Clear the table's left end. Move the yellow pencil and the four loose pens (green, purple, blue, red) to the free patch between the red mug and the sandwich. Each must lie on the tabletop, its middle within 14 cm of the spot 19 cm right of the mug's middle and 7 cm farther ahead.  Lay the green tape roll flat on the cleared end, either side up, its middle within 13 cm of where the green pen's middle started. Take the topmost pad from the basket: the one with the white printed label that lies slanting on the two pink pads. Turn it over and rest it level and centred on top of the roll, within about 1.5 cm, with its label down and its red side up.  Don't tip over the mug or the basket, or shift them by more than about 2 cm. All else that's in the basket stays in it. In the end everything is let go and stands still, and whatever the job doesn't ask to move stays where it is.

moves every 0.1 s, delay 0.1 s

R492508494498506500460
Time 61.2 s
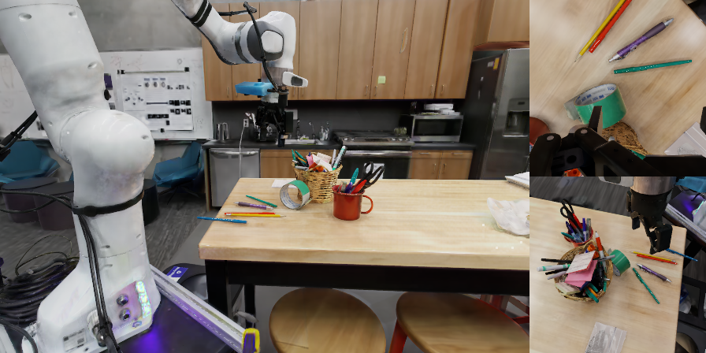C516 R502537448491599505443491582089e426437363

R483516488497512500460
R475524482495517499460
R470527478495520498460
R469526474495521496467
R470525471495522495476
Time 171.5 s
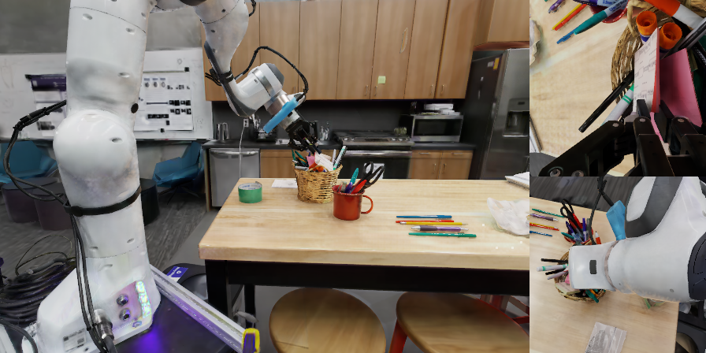C516 R543546468560575473433566534013e452447390

R499495497
R498497496499500502489
R498497496498500502489
R497498496498500502492
R497498496
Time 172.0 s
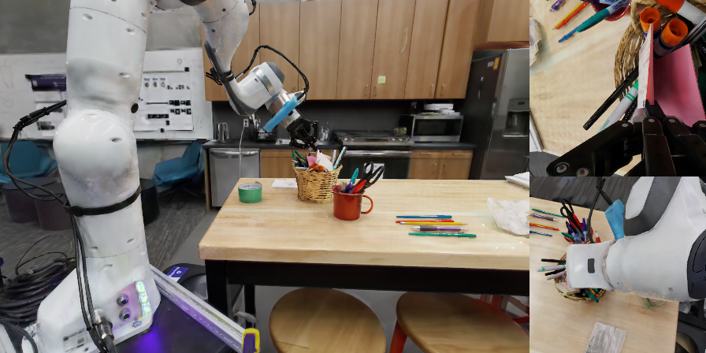C516 R544546468560575473433566535002e452447389

R497498496
R497498496
R498497496
R498498497
R499498497
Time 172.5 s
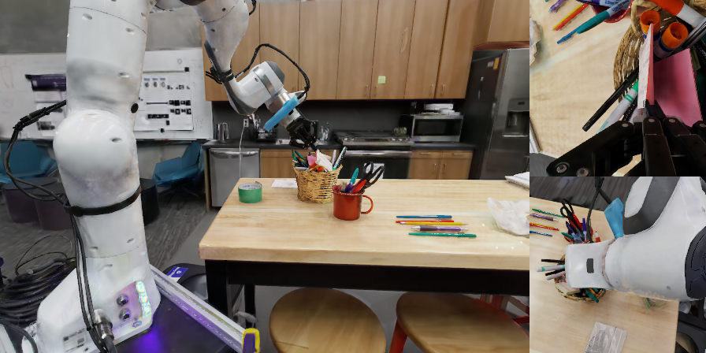C516 R543545467559576473432565534002e451447389

R499499498
hold
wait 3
R496490501
R493479502
R490466504
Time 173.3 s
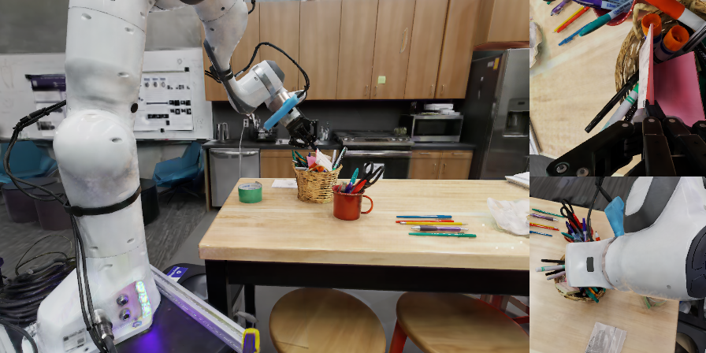C516 R543545467559576472432565533002e451446389

R488457506
R484455507497495500498
R480457506493492500498
R476468504487488500498
R474478503484485500498
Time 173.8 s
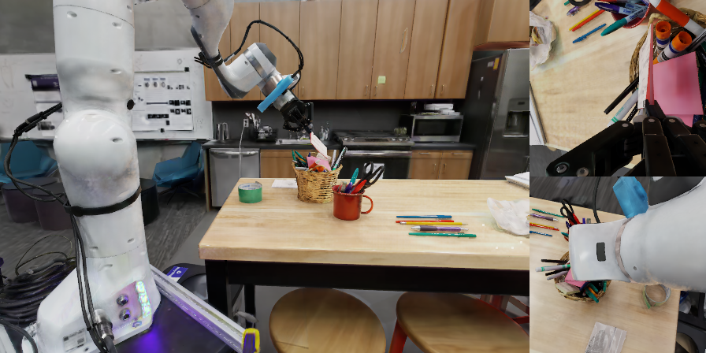C516 R537530468560575471430566527002e444443386

R474488502482483500498
R475493500480482500498
R477495498479481499498
R478494497479481498498
R479494497480480498498
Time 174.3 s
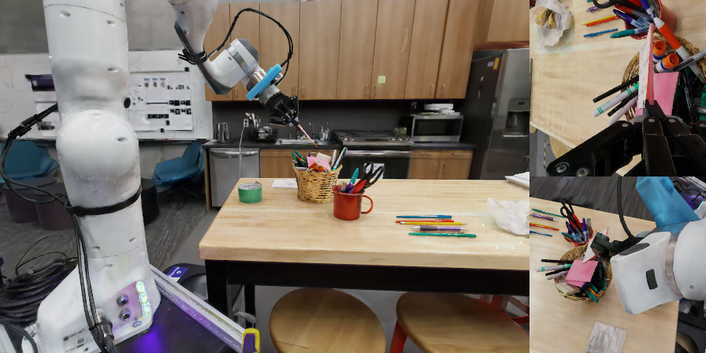C516 R526525469564569467426567496002e438442385

R479493497480480497498
R479492497480480497498
R478491497479480497498
R477492498479480497498
R477492498480480497498
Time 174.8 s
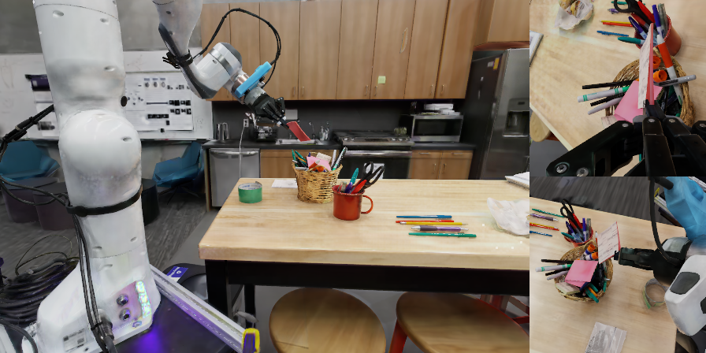C516 R517524468572561466430561462002e432441384

R478493499480479497498
R478493498480479497498
R479497498479480498498
R480501498478482498498
R482506499477484498498
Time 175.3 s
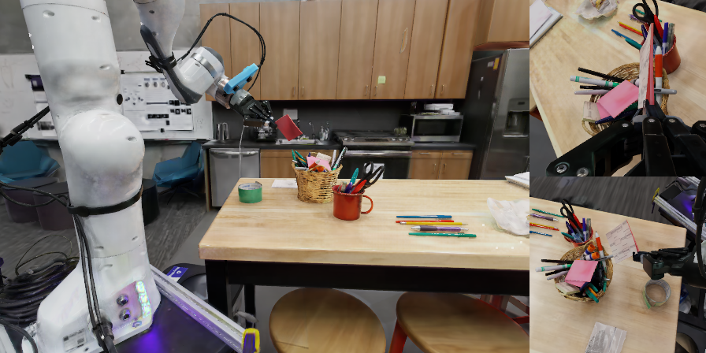C516 R508523467578553468441547434002e427440381

R484510501477485499498
R485513503476487499498
R486515505476487500498
R486518507475488500498
R487520509475488500498
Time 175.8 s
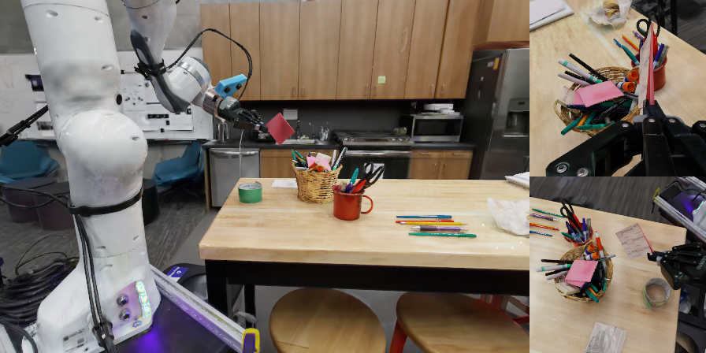C516 R499526463584543466454520413002e426440382

R487521510475488500498
R486522511475488501498
R486522511475489501499
R486522511475489501498
R486522511476489500498
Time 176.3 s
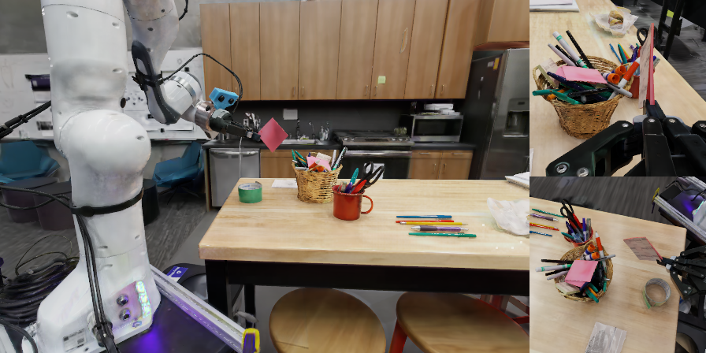C516 R493532462587532463465488407002e430442389

R486522511476488501498
R485522511476488501498
R485522511475488501498
R485522511475488500498
R485523511475488500499
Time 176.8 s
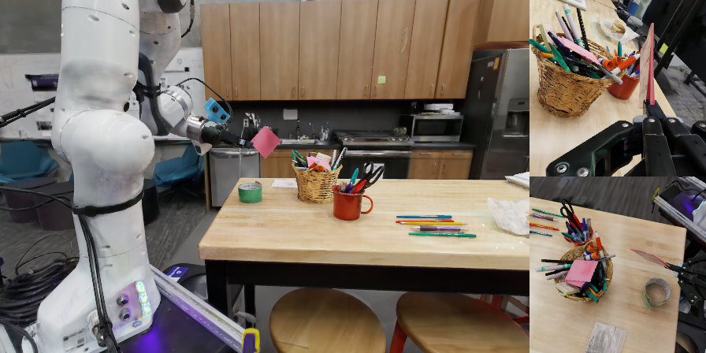C516 R488537461590523464475460412002e434445395

R484524511475488501498
R484524511475489501498
R484523511475489501498
R484523511475488501498
R484524510475488501499
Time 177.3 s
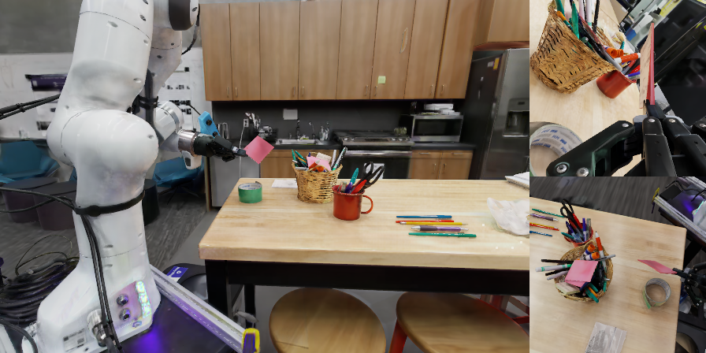C516 R481544461594513468486429431002e437449403

R484524510475488501498
R483524510475488500498
R483525510475488501498
R483525510475488501498
R483525510476488501498
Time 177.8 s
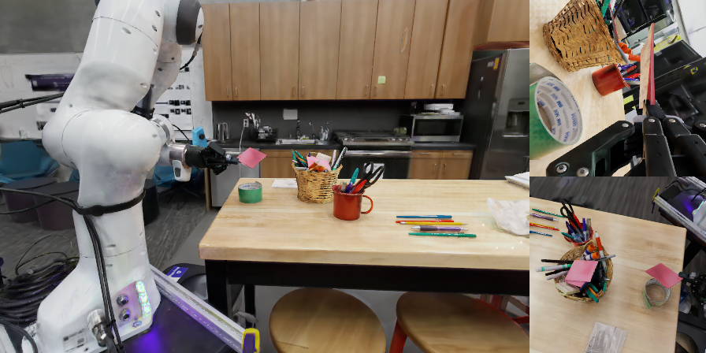C516 R475550461597505476494410457002e438454410

R488520510483491500498
R489519510485491500498
R490518510485492500498
R491517509486492501498
R492515509489493501498
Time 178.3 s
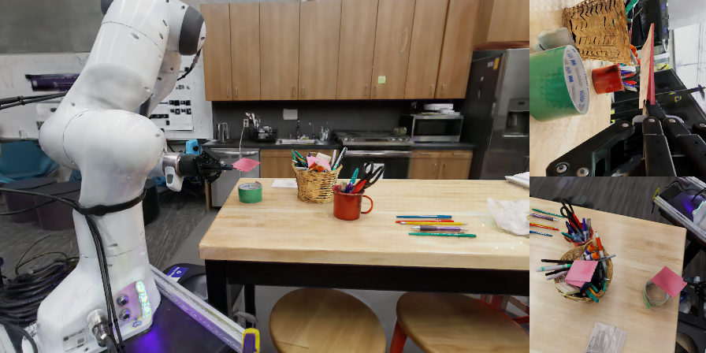C516 R471555460599502483498402480002e438457415

R493514509491493500498
R493514510491493500498
R493515510491493500498
R492516509490493500498
R493515509491493500498
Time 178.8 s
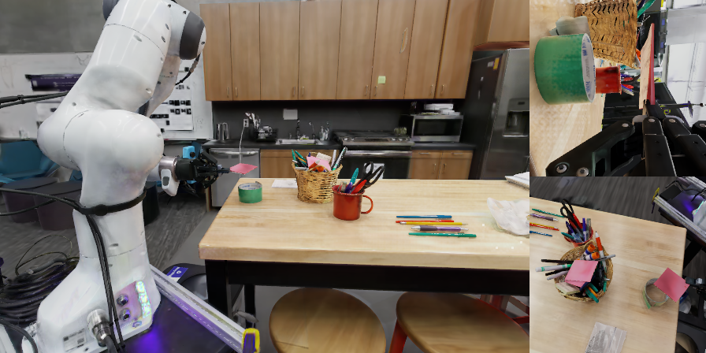C516 R468558460599501487500400493002e437459416

R495513509494494500498
R497511509497495500498
R499509509499496500498
R499508510500496500498
R499508508501497501498
